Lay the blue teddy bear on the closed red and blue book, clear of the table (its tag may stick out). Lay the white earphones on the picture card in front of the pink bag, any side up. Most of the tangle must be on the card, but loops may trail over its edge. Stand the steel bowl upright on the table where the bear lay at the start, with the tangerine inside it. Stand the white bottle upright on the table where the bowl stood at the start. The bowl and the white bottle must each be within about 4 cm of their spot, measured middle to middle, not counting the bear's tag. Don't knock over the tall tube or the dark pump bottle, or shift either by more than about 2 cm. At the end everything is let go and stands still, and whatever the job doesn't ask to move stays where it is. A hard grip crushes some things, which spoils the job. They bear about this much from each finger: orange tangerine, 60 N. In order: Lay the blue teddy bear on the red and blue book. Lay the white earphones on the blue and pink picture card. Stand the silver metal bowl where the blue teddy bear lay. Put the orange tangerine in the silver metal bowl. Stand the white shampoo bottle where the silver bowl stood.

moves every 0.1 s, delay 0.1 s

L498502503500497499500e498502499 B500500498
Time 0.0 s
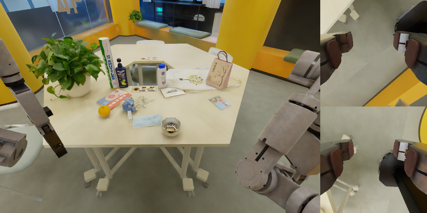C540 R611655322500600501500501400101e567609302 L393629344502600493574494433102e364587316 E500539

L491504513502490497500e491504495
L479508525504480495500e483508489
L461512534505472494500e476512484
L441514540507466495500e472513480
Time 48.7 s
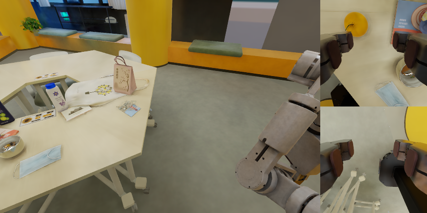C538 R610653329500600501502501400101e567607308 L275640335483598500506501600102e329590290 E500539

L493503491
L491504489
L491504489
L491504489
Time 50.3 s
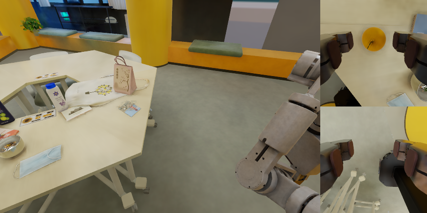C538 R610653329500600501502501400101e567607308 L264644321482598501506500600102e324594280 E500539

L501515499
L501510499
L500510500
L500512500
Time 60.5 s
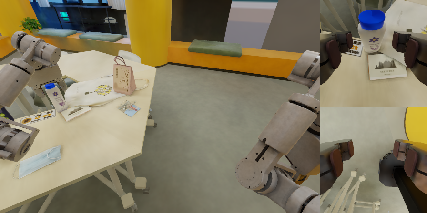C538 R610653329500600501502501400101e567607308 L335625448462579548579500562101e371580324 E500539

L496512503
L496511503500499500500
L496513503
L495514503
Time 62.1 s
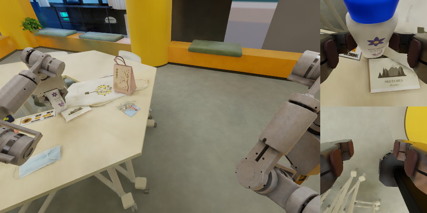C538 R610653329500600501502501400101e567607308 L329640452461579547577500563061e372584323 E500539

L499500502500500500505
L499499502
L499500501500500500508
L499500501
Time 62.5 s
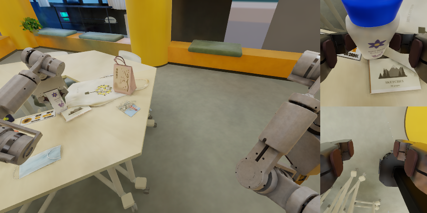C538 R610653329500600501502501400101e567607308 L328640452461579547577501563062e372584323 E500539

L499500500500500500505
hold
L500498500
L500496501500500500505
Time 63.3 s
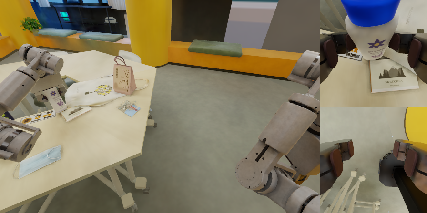C538 R610653329500600501502501400101e567607308 L328637452461579547577500564060e371582324 E500539

L500489501500516500500
L497489499500517500500
L496489499500517500506
L497488500501518500500
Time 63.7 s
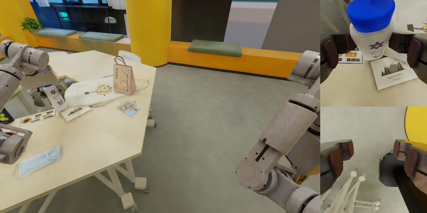C538 R610653329500600501502501400101e567607308 L329632453472579554589501545062e364583321 E500539

L496487500501518500506
L496488499500517500500
L496488499500517500506
L497492500500510499500
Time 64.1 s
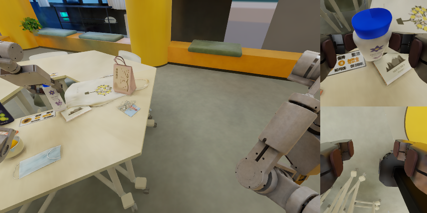C538 R610653329500600501502501400101e567607308 L329627453488579560598502518062e355581317 E500539

L496496500
L499499501500499500507
hold
L499500500500500500506
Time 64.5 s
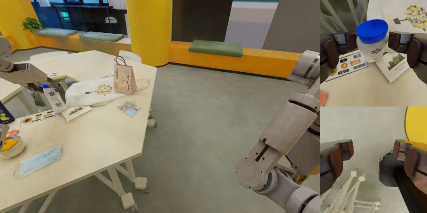C538 R610653329500600501502501400101e567607308 L328626453491579560599501513061e352578316 E500539

hold
L500500500500500500505
hold
hold
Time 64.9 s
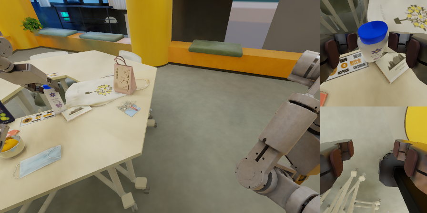C538 R610653329500600501502501400101e567607308 L328626452491580560599501513062e353578316 E500539

L500500500500500500505
hold
hold
hold
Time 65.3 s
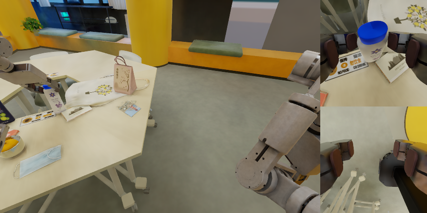C538 R610653329500600501502501400101e567607308 L328626452491580560599501513061e353578316 E500539

hold
L500500500500500500511
L500500500500500500511
L500500500500500500514
L500500500500500500513
L500500500500500500525
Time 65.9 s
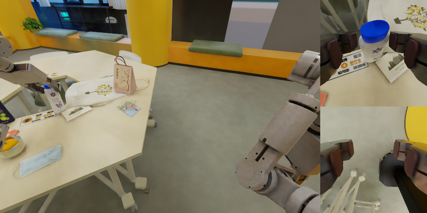C538 R610653329500600501502501400101e567607308 L328626453491580560599501513078e353578316 E500539

L500500500500500500521
L500500500500500500508
hold
hold
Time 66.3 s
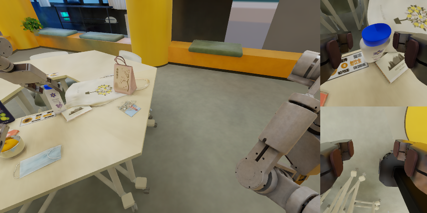C538 R610653329500600501502501400101e567607308 L328626453491580560599501513102e353578316 E500539

hold
hold
hold
hold
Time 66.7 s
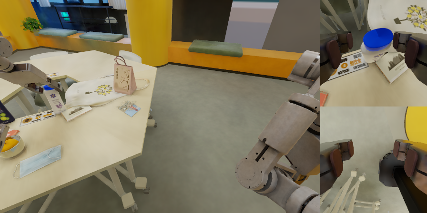C538 R610653329500600501502501400101e567607308 L328626453491580560599501513102e353578316 E500539

hold
L501505497499494500500
L502511495497488499500
L504509497498493499500
L504507498498493500500
L503509497498490500500
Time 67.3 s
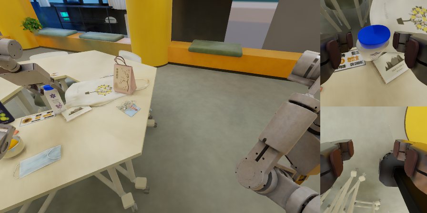C538 R610653329500600501502501400101e567607308 L329628452485581557597500525102e356579318 E500539

L505508498498493499500
L503508497498493499500
L502508497498491500500
L504507497498492500500
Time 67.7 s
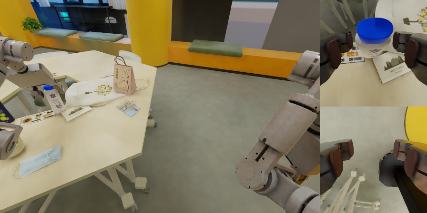C538 R610653329500600501502501400101e567607308 L329631450479582553593500538102e360579320 E500539

L503505498498496499500
L501505500
L500505500
L501506499
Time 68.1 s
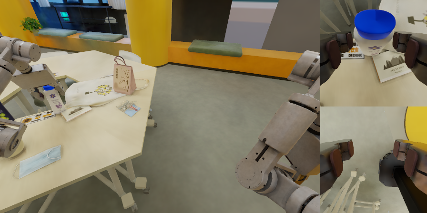C538 R610653329500600501502501400101e567607308 L330633449476584549590500543102e363578322 E500539

L501507499
L500505500
L500505500
L500504500
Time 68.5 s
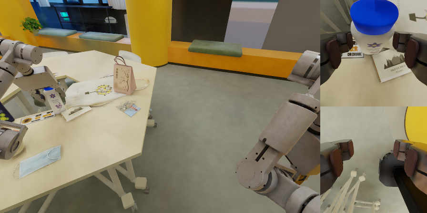C538 R610653329500600501502501400101e567607308 L330636449476584549590501543102e363579321 E500539

L500504499
L500503499
L500504500
L500503500
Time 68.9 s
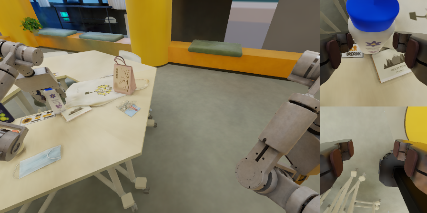C538 R610653329500600501502501400101e567607308 L330638449476584549591501543102e363580321 E500539

L500503500
L500503500
L500503499
hold
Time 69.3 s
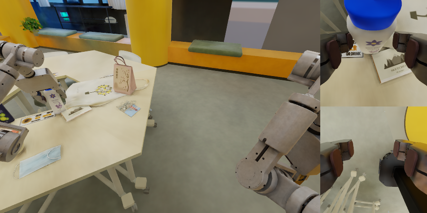C538 R610653329500600501502501400101e567607308 L330639449476584549591501543102e363581321 E500539

L501502500
L500502500
L500503500
L500503500
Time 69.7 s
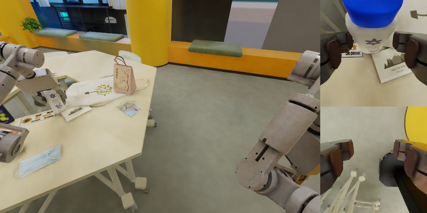C538 R610653329500600501502501400101e567607308 L331640449476584549590501543102e363582321 E500539

L500503500
L500502500
hold
hold
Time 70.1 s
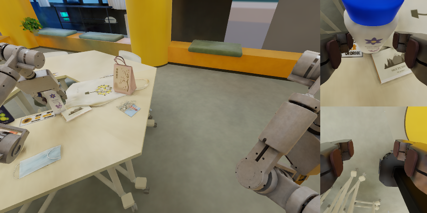C538 R610653329500600501502501400101e567607308 L331641449476584549590501543102e363582320 E500539

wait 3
L498501499500500500488
L496501497500500500488
L497500498500500500471
L499500499500500500470
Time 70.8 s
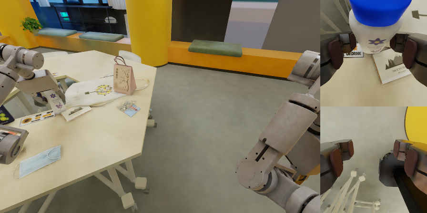C538 R610653329500600501502501400101e567607308 L329640448476584549590500543081e362583320 E500539

L500500500500500500492
L500500501500500500512
L500500501
L499499501
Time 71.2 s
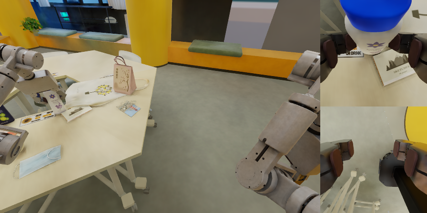C538 R610653329500600501502501400101e567607308 L329641448477584549590500543058e362583320 E500539

L500499502500500500507
L499500502
L500500501500500500508
L500500501
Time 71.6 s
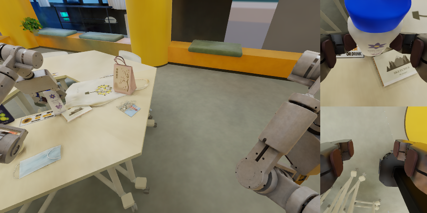C538 R610653329500600501502501400101e567607308 L329640449476584549590500543060e362582320 E500539

L500500501500500501505
hold
L500498500
L499495500500500500507
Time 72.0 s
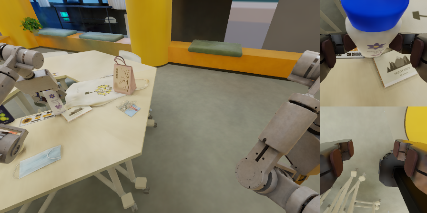C538 R610653329500600501502501400101e567607308 L329640449476584549590501543059e362582320 E500539

L500490501
L500487501500500500507
L500487501
L500489501501508500500
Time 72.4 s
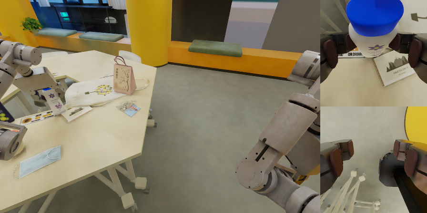C538 R610653329500600501502501400101e567607308 L329636449476584549590500543059e362579321 E500539

L500491500501516500506
L497493499500517500500
L496493500500517500508
L497494500500509500500
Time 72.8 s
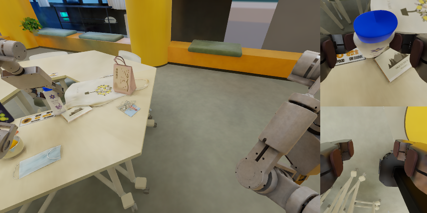C538 R610653329500600501502501400101e567607308 L330634449486584552597501525059e357578319 E500539

L496497500
L499500500500500500505
hold
L500500500500500501508
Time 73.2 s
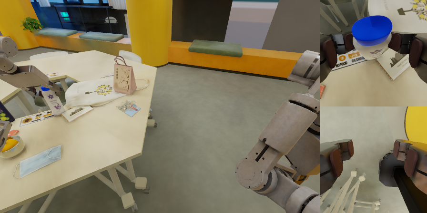C538 R610653329500600501502501400101e567607308 L329632449491584553599500517058e355576318 E500539

hold
L500500500500500500506
hold
hold
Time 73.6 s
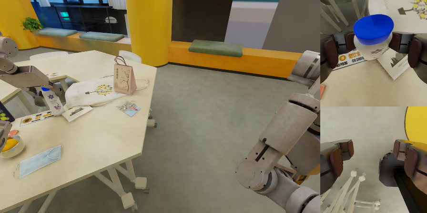C538 R610653329500600501502501400101e567607308 L328632449490584553599501517059e355576318 E500539

L500501500500500500505
hold
L500500500500500500505
hold
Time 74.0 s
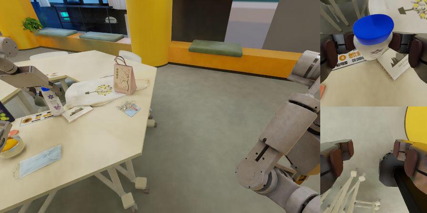C538 R610653329500600501502501400101e567607308 L328633448490584553599501517059e355576318 E500539

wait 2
L500500500500500500514
L500500500500500500514
L500500500500500500519
L500500500500500500516
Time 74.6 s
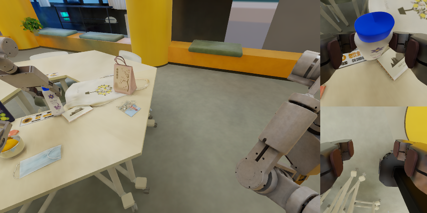C538 R610653329500600501502501400101e567607308 L328632449490584553599501517076e355576318 E500539

L500500500500500500521
L500500500500500500515
L500500500500500500505
hold
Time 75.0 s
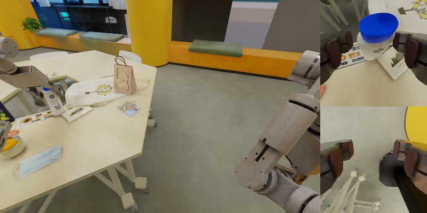C538 R610653329500600501502501400101e567607308 L328632449490584553599501517102e355576318 E500539

hold
hold
hold
hold
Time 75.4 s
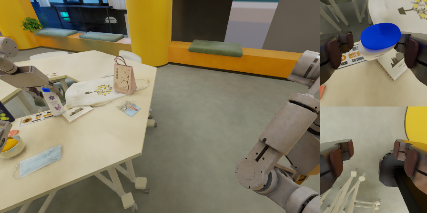C538 R610653329500600501502501400101e567607308 L328632449490584553599501517100e355576318 E500539

hold
L501501498500497500500
L501502496499494500500
L502503496499494500500
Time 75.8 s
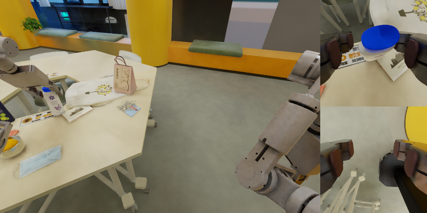C538 R610653329500600501502501400101e567607308 L328632449489584553598500520100e355576318 E500539

L503502497499495500500
L502502497499496500500
L502502497499496499500
L501502497499497499500
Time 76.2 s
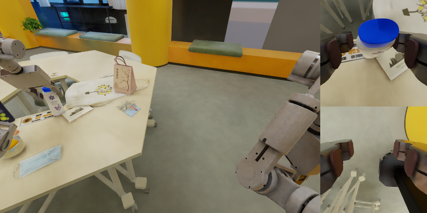C538 R610653329500600501502501400101e567607308 L329633447485585551596500528100e357577319 E500539

L501501498499497500500
L501501498499497500500
L502501498500497500500
L501501498500497500500
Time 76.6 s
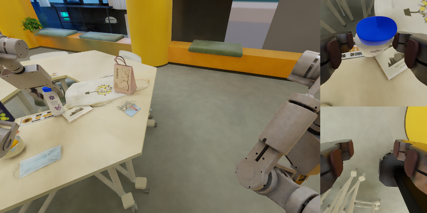C538 R610653329500600501502501400101e567607308 L330633446483585550595500532100e359577320 E500539

L501502498499498500500
L501501498499497500500
L501500499500497500500
L501501499500498500500
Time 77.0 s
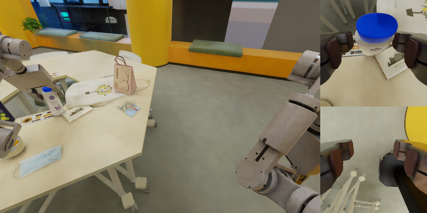C538 R610653329500600501502501400101e567607308 L330633445481586548593500536100e360577320 E500539

L501502498499497500500
L501502498499497500500
L502501498499497499500
L501501498
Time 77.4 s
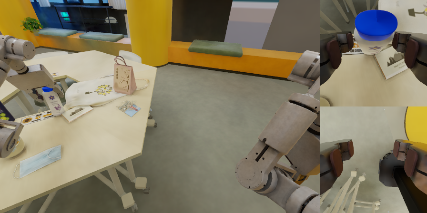C538 R610653329500600501502501400101e567607308 L330634445480586547592501539100e361577321 E500539

hold
hold
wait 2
L500500499500499500485
L500500499500499500485
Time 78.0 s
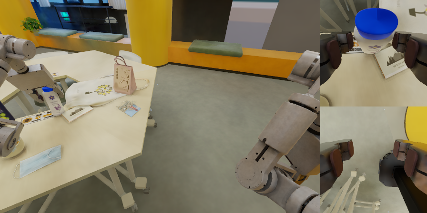C538 R610653329500600501502501400101e567607308 L330634444479586546591500541091e361577321 E500539

L501500500500500500493
L500500500500500500488
L500500500500500500496
L500500500500500500495
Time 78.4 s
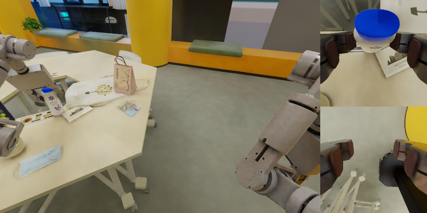C538 R610653329500600501502501400101e567607308 L330634443479587545591500542072e362577321 E500539

L499500501500500500496
L499500502
L499499503
L499499503500500500505
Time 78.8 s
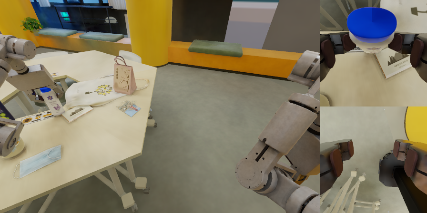C538 R610653329500600501502501400101e567607308 L330634444479587545591500542059e362576321 E500539

L499499503500500501492
L498500503
L499500503
L499500503
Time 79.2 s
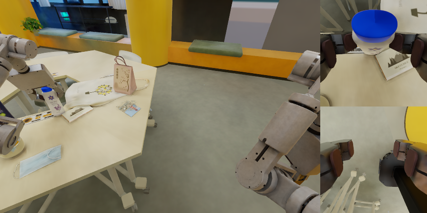C538 R610653329500600501502501400101e567607308 L330634445478587545591501542054e362575322 E500539

hold
hold
L499497500
L499494501
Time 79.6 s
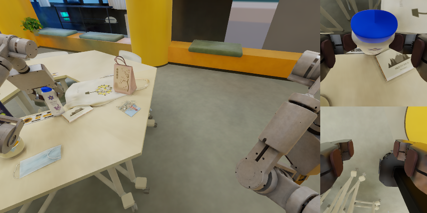C538 R610653329500600501502501400101e567607308 L329635445478587545591501542053e363574322 E500539

L498489501
L497486501
L498490501
L499496501
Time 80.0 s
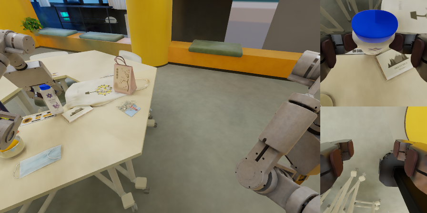C538 R610653329500600501502501400101e567607308 L328631446478587545591501542054e363570323 E500539

hold
hold
hold
hold
